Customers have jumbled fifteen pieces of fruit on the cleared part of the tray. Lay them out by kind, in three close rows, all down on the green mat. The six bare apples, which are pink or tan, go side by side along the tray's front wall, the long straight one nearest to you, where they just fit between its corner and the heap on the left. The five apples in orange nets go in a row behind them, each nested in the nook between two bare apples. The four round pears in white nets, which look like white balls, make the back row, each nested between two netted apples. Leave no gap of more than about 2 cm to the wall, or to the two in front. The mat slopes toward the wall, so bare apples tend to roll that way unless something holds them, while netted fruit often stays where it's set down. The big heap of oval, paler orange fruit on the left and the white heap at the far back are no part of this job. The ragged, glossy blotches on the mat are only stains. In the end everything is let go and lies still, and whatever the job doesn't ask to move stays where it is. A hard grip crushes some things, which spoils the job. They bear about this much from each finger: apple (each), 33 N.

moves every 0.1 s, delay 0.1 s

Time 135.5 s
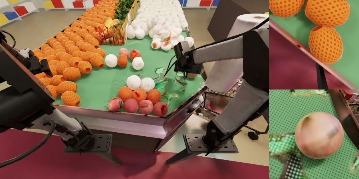C550 R579613386552564557584476451093 L391581334486596525587499550094

R512506503506507496500
R511510499503506497500
R510512498502506497500
R510513497501506497500
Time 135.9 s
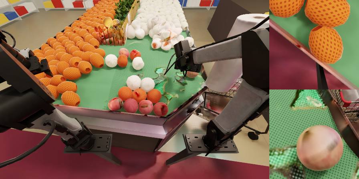C550 R580611388554559560582478448093 L391581334486596525587499550094

R509512497501505497500
R507506498501503498500
R504501500
R502498501
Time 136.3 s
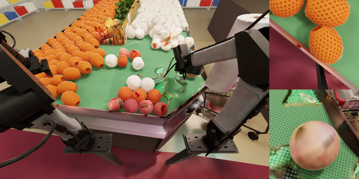C550 R582615387558558558580476444093 L391581334486596525587499550094

hold
hold
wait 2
R505507502
R510513505
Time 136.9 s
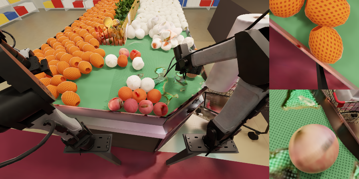C550 R582614388558557558579477443093 L391581334486596525587499550094

R517523511
R519529515
R516530518499497501500
R512527520500495502500
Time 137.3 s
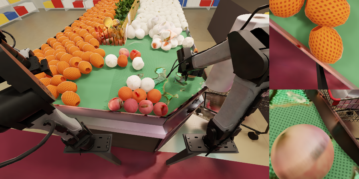C550 R590622389561557555576475440093 L391581334486596525587499550094

R506521520501494502500
R504517518501495502500
R503513514500495501500
R502510511499496501500
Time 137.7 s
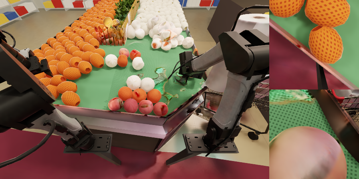C550 R593629393560557556577477441094 L391581334486596525587499550094

R500504509500496500500
R499501508500496500500
R498500507499497501500
R497501506499497501500
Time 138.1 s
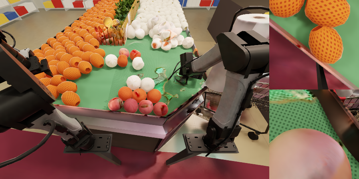C550 R595630394560557557578477441094 L391581334486596525587499550094

R497501506499497501500
R497501506499497501500
R497500506499497501500
R497499505
R497497505
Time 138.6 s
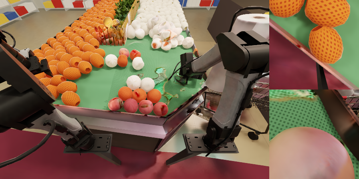C550 R595631394559558557578476443094 L391581334486596525587499550094

R497497504
R498498502
hold
hold
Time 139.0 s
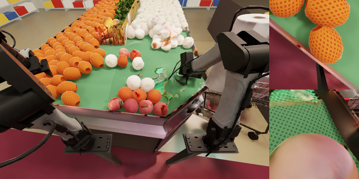C550 R594630396558558558579477443094 L391581334486596525587499550094

hold
R500501499500500500495
R500501499500500500495
R500501499500500500492
R500501499500500500492
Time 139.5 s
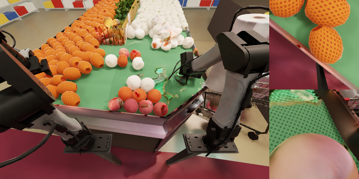C550 R594630396558558558579477443088 L391581334486596525587499550094

R499501499500500500492
R500501499500500500492
R500501498500500499492
R500501498500501499495
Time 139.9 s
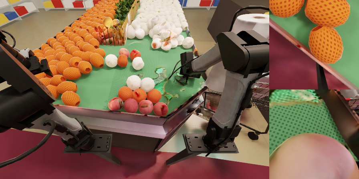C550 R594630396557558558580478444080 L391581334486596525587499550094

R500500498500501499495
R499490500501501499506
R496479503503501499500
R487461505504501499500
R478444508504500499500
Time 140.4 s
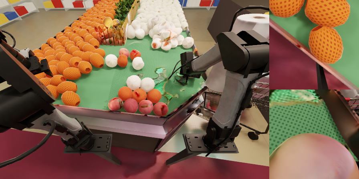C550 R594630396557558558580477444080 L391581334486596525587499550094

R459427506504496501500
R447415503504493502500
R437418491501489503500
R433429479496486504500
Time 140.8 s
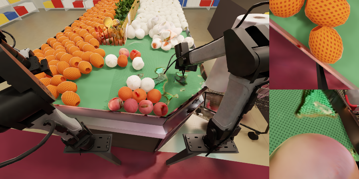C550 R580615398551559562585478451080 L391581334486596525587499550094

R431444468492483504500
R429453464489481505500
R426460461487478506500
R423462460487476508500
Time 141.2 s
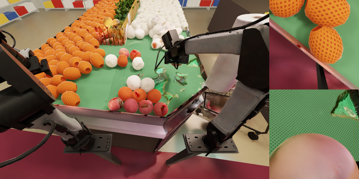C550 R556601392536566566593477472080 L391581334486596525587499550094

R423466458486474508500
R423468456486473509500
R422472455485472509500
R421478455484471509500
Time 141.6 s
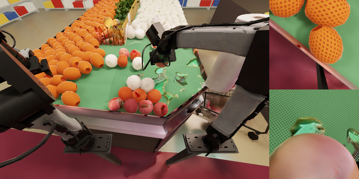C550 R530594381513577563598481502080 L391581334486596525587499550094

R419487455483470507500
R418498454481469505500
R417506452481468504500
R418507450481468505500
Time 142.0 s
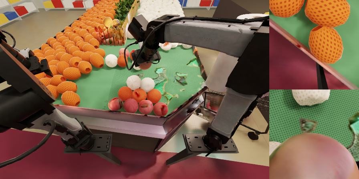C550 R503589369490585552594492533080 L391581334486596525587499550094

R418506450483469506500
R418505450484470507500
R419509449485471507500
R421512448485472507500
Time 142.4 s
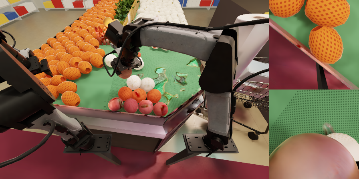C550 R477594357473590533580503560080 L391581334486596525587499550094

R426519449486475506500
R430523450487477505500
R444526457488481504500
R456526463490484504500
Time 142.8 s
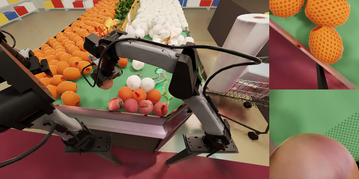C550 R453602345462591515564514576080 L391581334486596525587499550094

R476520473492489503500
R487512481494492503500
R490500488497494504500
R491497490498495504500
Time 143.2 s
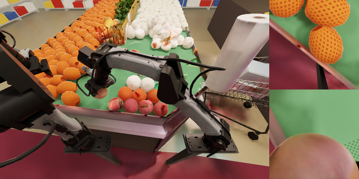C550 R446611339462593506557518580080 L391581334486596525587499550094

R491495491498496504500
R491495491498497504500
R491495491498497505500
R491495492498497504500
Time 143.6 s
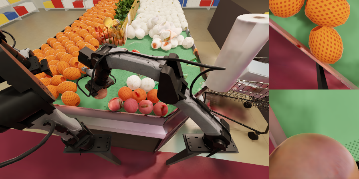C550 R446612339462592505557519580080 L391581334486596525587499550094

R492495492498497504500
R493493494499498503500
R495494497500498503500
R496494500
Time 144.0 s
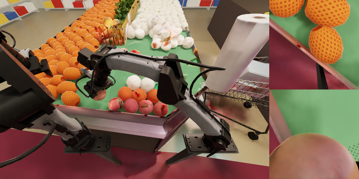C550 R445612336461592502554521581080 L391581334486596525587499550094

R498494502
R499495502
R500496502
R500495502
R500496502
R500496502
R500496502
R500496502
R500497501
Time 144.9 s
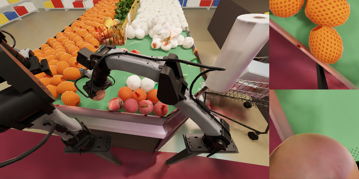C550 R444611336459591502553522582080 L391581334486596525587499550094

R501498501
R501498501
R501499501
R501498501
R501499501
R501498501
R501507499499495501500
R501515497497490503500
R502528494496486504500
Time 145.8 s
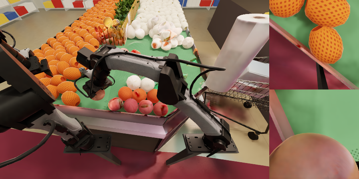C550 R443612336458591501551522583080 L391581334486596525587499550094

R503535493495485505500
R501529497497489506500
R496519500499493507500
R494509500500496507500
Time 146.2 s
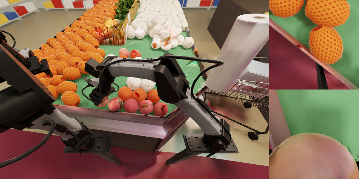C550 R445626334459591492542526587080 L391581334486596525587499550094

R496507499500498505500
R499507499499499503500
R500506499
R501506498
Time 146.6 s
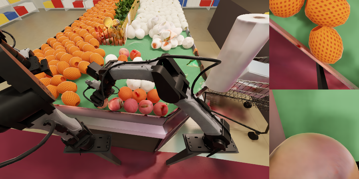C550 R444629334456590492539527588080 L391581334486596525587499550094

R503508497
R504509497
R504507497
R504505497498499501514
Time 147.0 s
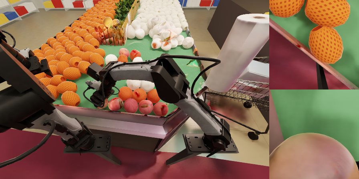C550 R443630335455589493539527588080 L391581334486596525587499550094

R504506497498499500509
R505506496
R506504497
R505503498
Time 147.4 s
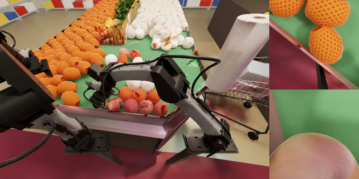C550 R443631334454588491537528588089 L391581334486596525587499550094

R504502499
R503500501
R503500500
R502500500
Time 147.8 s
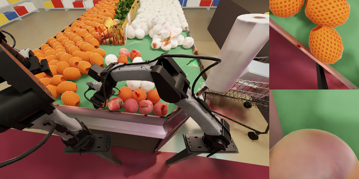C550 R444632334454589491537529588089 L391581334486596525587499550094

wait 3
R503490501500500500500 L505501504500501501500
R504480502501500501500 L510502508500502501500
R510461504 L522504519500506502500
R517447505501501502500 L533506528500510504500
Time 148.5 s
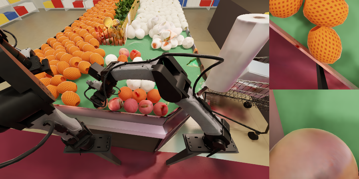C550 R444629334454588491537528588089 L392581335487596525588499548094

R533438505500504499500 L547507541501516507500
R546434505500508497500 L554506549502520509500
R566446499498512493505 L559506556504526512500
R580462493497516489505 L558507559504529513500
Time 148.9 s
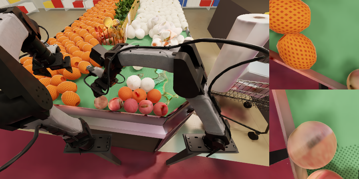C550 R452606337449586496539528588090 L410584348489596527597504525094

R590481490496521486500 L557512562503532514500
R592490491497524485500 L557514565502534514500
R594497492497526484500 L558509569504537515500
R594499493498527484500 L559502573507540516500
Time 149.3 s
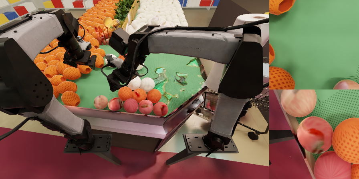C550 R479594334455589502555526579093 L432589365490595529598514487094

R594503492498529484500 L560501573508540515500
R596507490498529483500 L562504572507540515500
R597509489498529482500 L562507570506538514500
R598511489497529482500 L562509569505536513500
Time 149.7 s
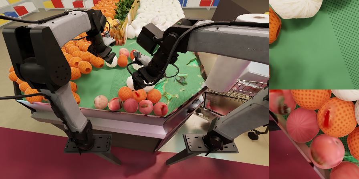C550 R507591331465593512576521562093 L452592386493593536582526449094

R599513488497528482500 L553510559504529511500
R600514486496526482500 L544512550503523509500
R599515485496523483500 L527513531501515507500
R596515484495520484500 L515513519499510506500
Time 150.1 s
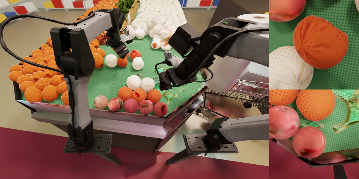C550 R537591329478595521592513538093 L470596406497591542562535430094

R583516484495514485500 L506511507498506505500
R570515484494508486500 L503507503499504504500
R549513486493502489500 L502506500498502503500
R535511488493499491500 L502506499499502503500
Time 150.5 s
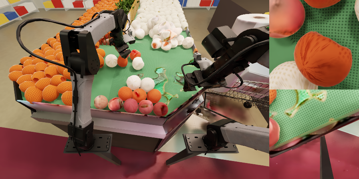C550 R562593327490596525598506518093 L472597409497590542557536426094

R520510490493497493500 L502505499499501503500
R511509491493496494500 L502506500499501503500
R506508492493497495500 L503506500
R505508492493499496500 L502505500
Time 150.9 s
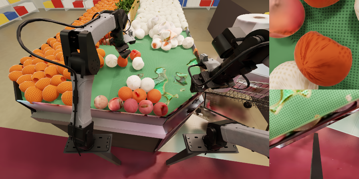C550 R567593326493597525598503519093 L472598409496590542556537426094

R505508492493500496500 L500503500
R505508493493500496500
R504507494494500496500 L500497501
R504505496495500497500 L500498501
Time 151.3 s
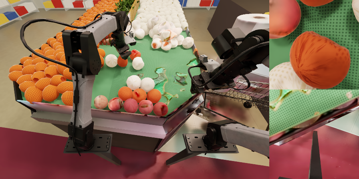C550 R568594325494597523598502520093 L473599409495591541555537425094

R503503498497500498500
R502502499
hold
hold
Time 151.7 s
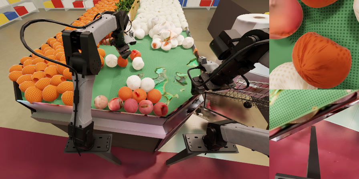C550 R568595324496598519598500520093 L473599409495591542555537425094

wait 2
L499505497497505502500
L498508494496510505500
L496516491493516508500
L495523490492520509500
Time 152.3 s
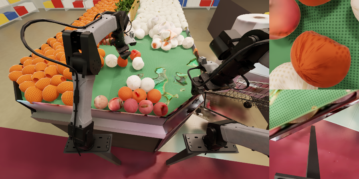C550 R569595324496598519598500520093 L472599409495591541550538422094

L494533493491518509500
L494541497492515507500
L496539505495510504500
L497538510498506501500
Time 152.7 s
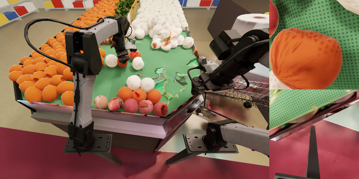C550 R569595324496598519598500520093 L472607407493594534533535412094

L497530513500503499500
L496525513
L496524509
L497522505
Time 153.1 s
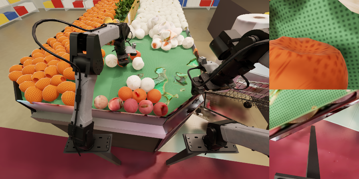C550 R569595324496598519598500520093 L471614410492593535529536411094

L497518502
L498514500
L498512499498500498500
L498512499498500498500
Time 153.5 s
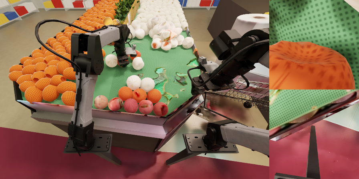C550 R569595324496598519598500520093 L471616411492593535529536411094

L498512499498500498500
L498512499498500498500
L499510498498500498500
L500508498498500498500
L501505497
